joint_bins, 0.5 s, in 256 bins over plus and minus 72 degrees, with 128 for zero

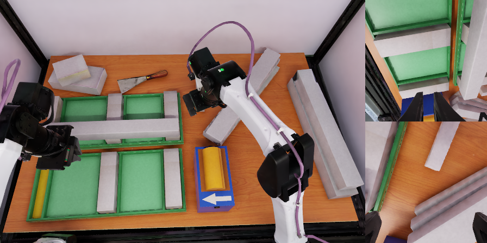R joints 29 125 121 -68 7 4, 443 -85 150, 31 4 -95, 38 -92 9, 88. L joints -3 78 85 -90 12 -90, 225 259 236, 11 -22 -97, 99 -5 12, 9. Camera -6 1 870, 47 -2 -88, 0 -100 2

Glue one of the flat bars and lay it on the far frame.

113 139 143 119 134 162 254 128 128 128 128 128 128 24
